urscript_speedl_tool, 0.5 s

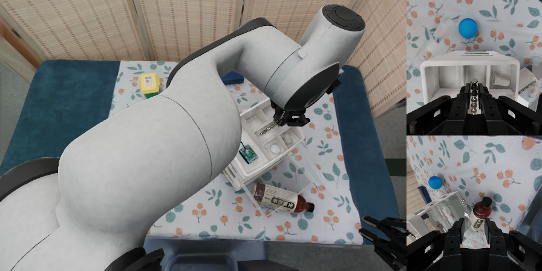R 425 672 31, -50 66 56, -1 64 -76, 30. L 208 590 311, -1 100 -1, 54 0 -84, 11. Camera 845, -1 91 40, 100 1 0

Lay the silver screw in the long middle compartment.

speedl(in_tool([-0.009, -0.003, 0.037, -0.05, -0.13, -0.11]), a=5) # right
rq_move(231) # right
speedl(in_tool([0.004, 0.000, 0.031, 0.00, 0.00, 0.00]), a=5) # left
rq_move(255) # left
